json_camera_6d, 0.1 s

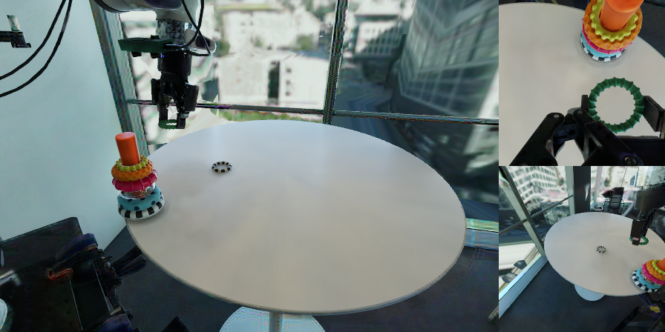R -187 -103 656, -14 95 27, -80 -27 54, 62. Camera 415, 0 -88 -48
{"arm": {"position": [-0.187, -0.103, 0.656], "rotation": [-0.587, 0.141, -0.797, -0.797, -0.272, 0.539], "gripper": 0.062}}

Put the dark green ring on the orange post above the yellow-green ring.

{"arm": {"position": [-0.209, -0.105, 0.626], "rotation": [-0.573, 0.202, -0.794, -0.811, -0.278, 0.515], "gripper": 0.021}}
